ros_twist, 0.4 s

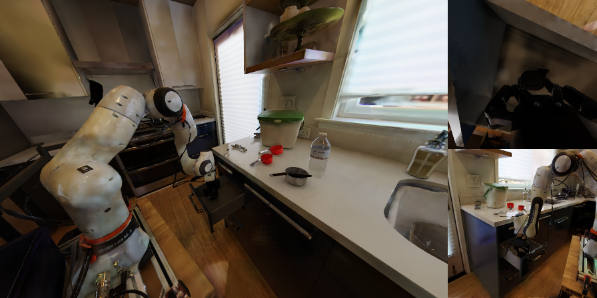R 475 76 -283, -7 -10 -99, 99 8 -8, 64. Camera 73 -478 380, 64 65 -41, 68 -73 -9

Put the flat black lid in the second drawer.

twist: {linear: {x: 0.000, y: 0.000, z: -0.009}, angular: {x: 0.00, y: -0.01, z: -0.01}}
gripper: {position: 0.024}
